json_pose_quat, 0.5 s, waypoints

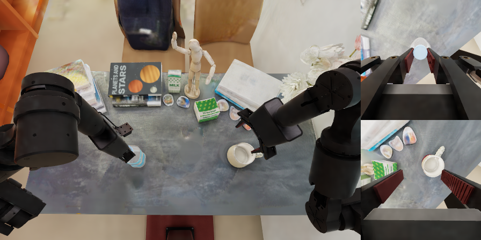R 446 -218 173, 4 2 -100, -90 -44 -5, 84. L 405 162 187, -5 -2 -100, -73 -68 5, 31. Camera 303 1 764, 33 -1 -94, -1 -100 1
{"right": {"position": [0.446, -0.218, 0.173], "rotation": [0.019, -0.849, 0.529, -0.014], "gripper": 0.084}, "left": {"position": [0.405, 0.162, 0.187], "rotation": [0.019, 0.916, -0.401, -0.017], "gripper": 0.031}}

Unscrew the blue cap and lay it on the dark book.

{"right": {"position": [0.445, -0.220, 0.170], "rotation": [0.017, -0.848, 0.530, -0.013], "gripper": 0.085}, "left": {"position": [0.435, 0.037, 0.180], "rotation": [0.011, 0.912, -0.410, -0.012], "gripper": 0.000}}
